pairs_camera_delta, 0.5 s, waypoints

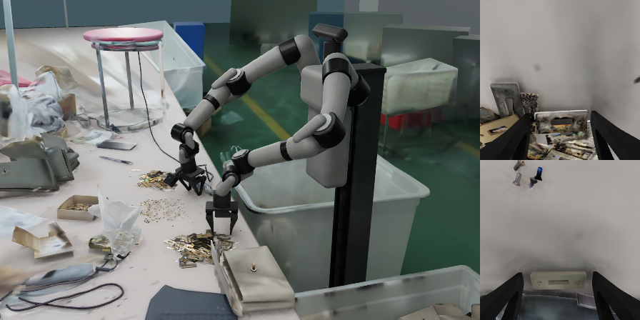R -173 114 2062, 15 87 48, -67 -26 69, 60. L -58 228 1743, -2 95 31, 100 1 2, 52. Camera 828, 0 -94 -34

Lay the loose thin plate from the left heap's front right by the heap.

R: position x=+0 y=+1 z=+1 rotation rx=+0.0 ry=+0.1 rz=-0.1 grip=-6 | L: position x=+0 y=+3 z=+2 rotation rx=+0.0 ry=-0.1 rz=+0.3 grip=-5
